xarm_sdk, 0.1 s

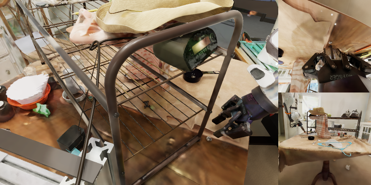R 441 530 62, 51 -8 -85, 18 98 1, 46. Camera 661 892 496, 4 -76 -64, -100 -6 0
arm.set_servo_cartesian([441.4, 529.6, 61.8, 179.1, 31.3, 168.9])
arm.set_gripper_position(463)

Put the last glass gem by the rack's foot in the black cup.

arm.set_servo_cartesian([452.5, 534.0, 51.1, 180.3, 28.5, 170.0])
arm.set_gripper_position(466)
